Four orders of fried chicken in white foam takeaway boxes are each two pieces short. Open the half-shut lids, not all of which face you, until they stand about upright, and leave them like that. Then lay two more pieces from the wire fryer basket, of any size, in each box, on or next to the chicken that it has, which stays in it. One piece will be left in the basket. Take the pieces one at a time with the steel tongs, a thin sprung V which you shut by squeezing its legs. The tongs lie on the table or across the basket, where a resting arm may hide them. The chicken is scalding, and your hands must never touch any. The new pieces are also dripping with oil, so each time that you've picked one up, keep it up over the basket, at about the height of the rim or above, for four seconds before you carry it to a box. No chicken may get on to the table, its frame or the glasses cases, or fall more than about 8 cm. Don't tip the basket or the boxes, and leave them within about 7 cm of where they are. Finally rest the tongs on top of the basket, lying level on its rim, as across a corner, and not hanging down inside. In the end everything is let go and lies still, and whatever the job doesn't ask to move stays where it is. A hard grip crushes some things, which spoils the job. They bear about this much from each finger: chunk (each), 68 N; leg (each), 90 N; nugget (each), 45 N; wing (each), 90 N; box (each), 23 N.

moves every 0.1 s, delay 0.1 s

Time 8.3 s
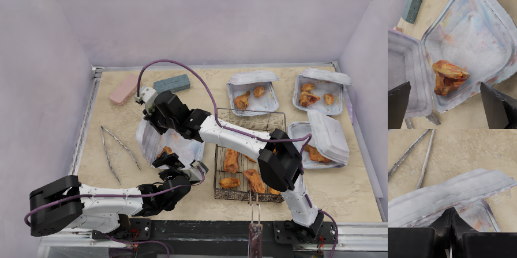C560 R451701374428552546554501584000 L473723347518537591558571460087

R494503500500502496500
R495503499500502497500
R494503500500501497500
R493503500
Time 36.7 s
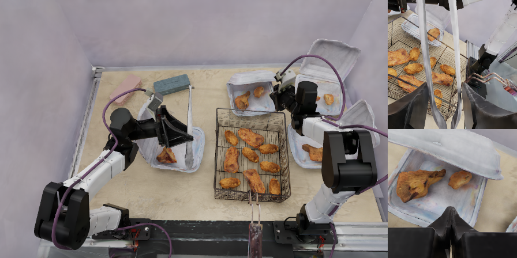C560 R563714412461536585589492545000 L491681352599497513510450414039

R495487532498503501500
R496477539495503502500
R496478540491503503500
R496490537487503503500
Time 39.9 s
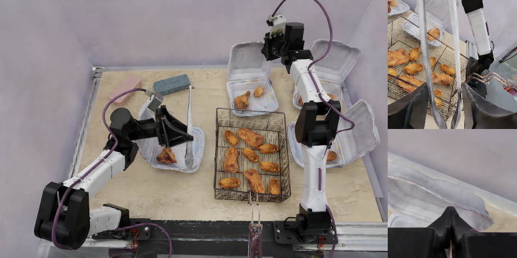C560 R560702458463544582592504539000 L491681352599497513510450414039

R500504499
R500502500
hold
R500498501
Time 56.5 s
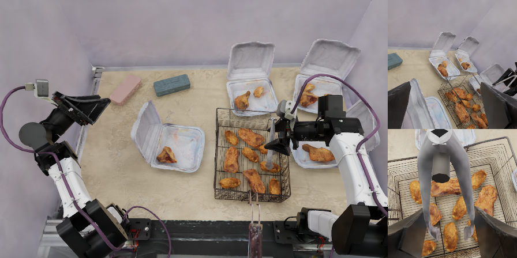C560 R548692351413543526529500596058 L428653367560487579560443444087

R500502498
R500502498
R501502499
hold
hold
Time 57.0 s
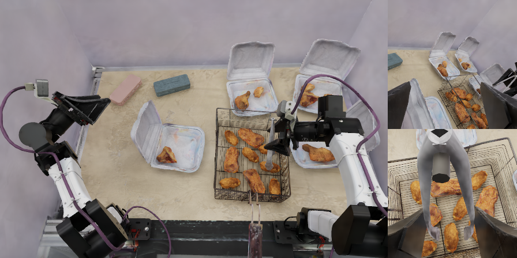C560 R548692351413543525528501596058 L428652367560487579560443444087

hold
hold
hold
R504505499501500500500
R507510497502499501500
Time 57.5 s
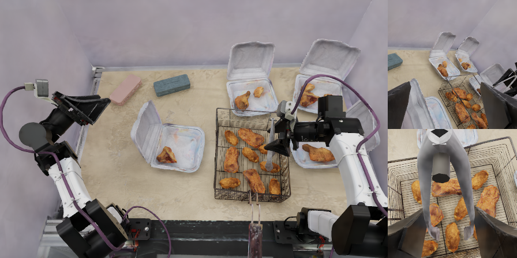C560 R548692351413543525529502596058 L428652367560487579560443444087

R507516496
R503517496
R499514497
R498510499
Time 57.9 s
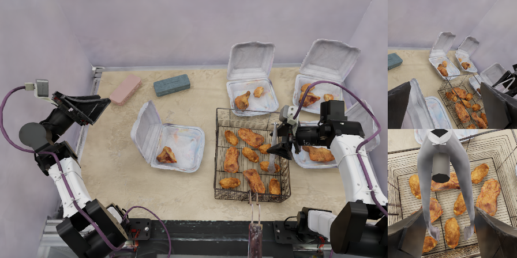C560 R551698349414544525529502596058 L429652367560487579560443444087

R499508502502499502500
R499507504503499502500
R499508504503499502500
R499505504503499501500
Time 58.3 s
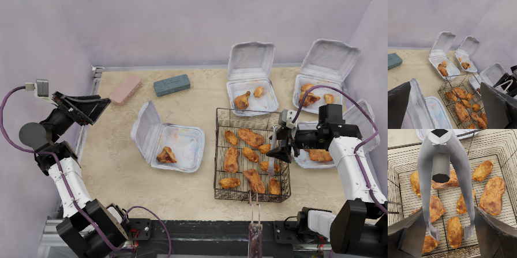C560 R551701348413543525529502596058 L429652367561487579560443444087

R499504504503499501500
R499503504
R499503504
R499502503
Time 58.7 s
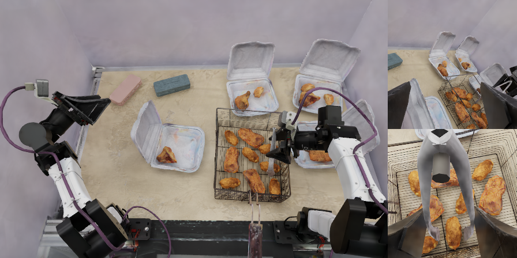C560 R551702348413543525528502596058 L429652367561487579560443444087

R499500504
R499500503
R499500503
R499500503
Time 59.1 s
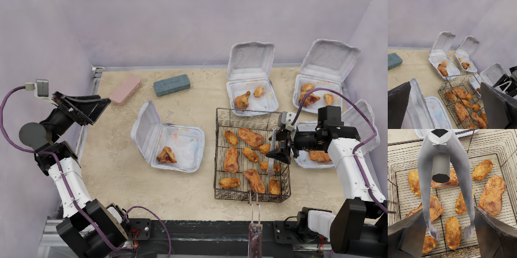C560 R551702349413543525528501596058 L429652367561487579560443444087

R499500503
R499500502
hold
hold
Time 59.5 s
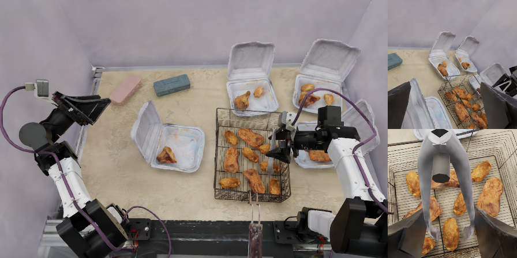C560 R551702349413542525528500596058 L429652367561487579560443444087

hold
hold
hold
R500500500499500500469
R500500500499500500469
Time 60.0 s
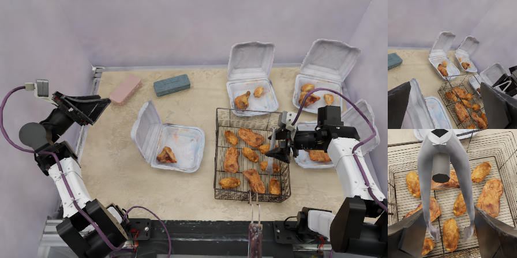C560 R550702349413542525528500596055 L429652367561487579560443444087

R500500500499500500476
R500500499499500500476
R500500499499500500476
R499491499
R499483499
R497470499
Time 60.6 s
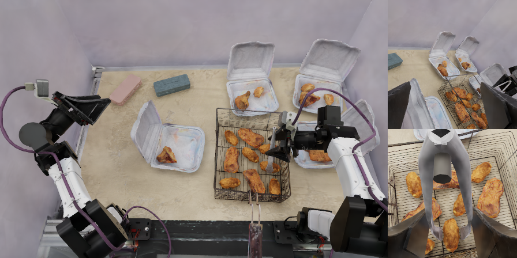C560 R550702349413542525528501596051 L429652367561487579560443444087

R496458500500499500490
R493448502500499499490
R489444501498499497490
R486443500496500496490
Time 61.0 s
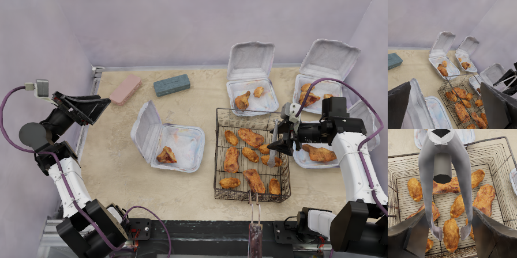C560 R550688352412541526527497596051 L429652367561487579560443444087

R486445500494501495490
R490454500493503494490
R493463501493503493490
R496475499493504493490
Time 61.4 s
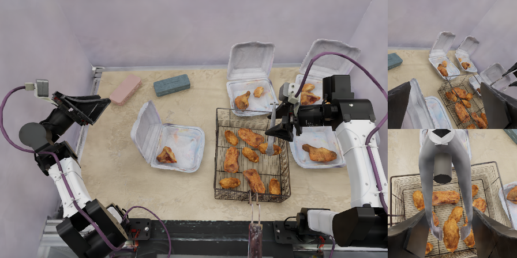C560 R545673353412542524525497597051 L429652367561487579560443444087

R498482499494504494490
R500490497496504495490
R501495498497503496490
R502497498499502496490
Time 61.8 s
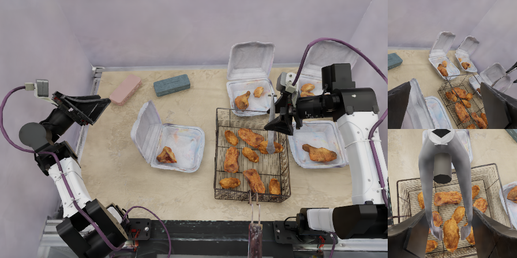C560 R544668353414545522526501597051 L429652367561487579560443444087

R502497499500502496490
R501496500501502496490
R501495501501502496490
R501495501501502497490
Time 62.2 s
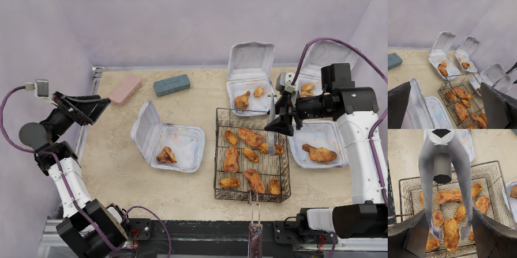C560 R544668353414547522526502596051 L429652367561487579560443444087

R501497500
hold
hold
hold
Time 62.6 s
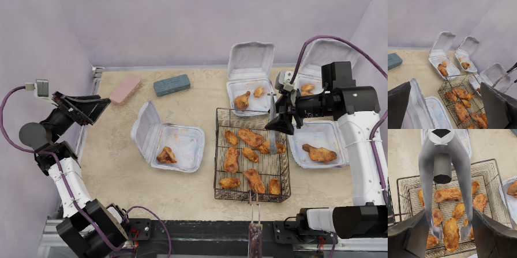C560 R544667353416549524528501596051 L429652367561487579560443444087

hold
hold
hold
hold
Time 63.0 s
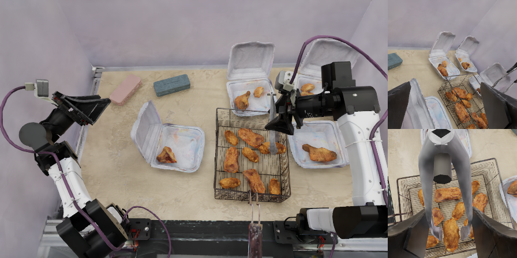C560 R544667353416549524528501596051 L429652367561487579560443444087

hold
hold
hold
hold
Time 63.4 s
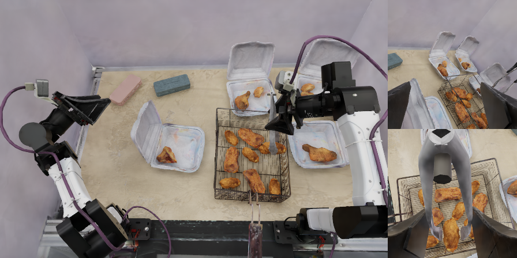C560 R544667353416549524528501596051 L429652367561487579560443444087

hold
hold
hold
hold
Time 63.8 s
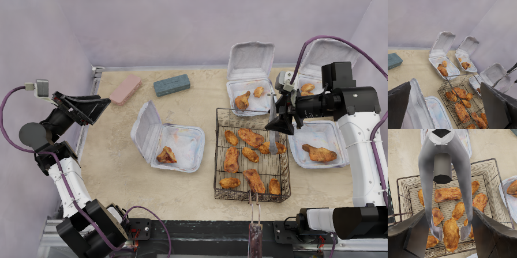C560 R544667353416549524528501596051 L429652367561487579560443444087

hold
hold
hold
hold
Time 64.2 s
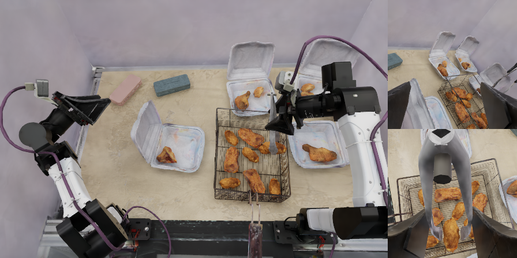C560 R544667353416549524528501596051 L429652367561487579560443444087

hold
hold
hold
hold
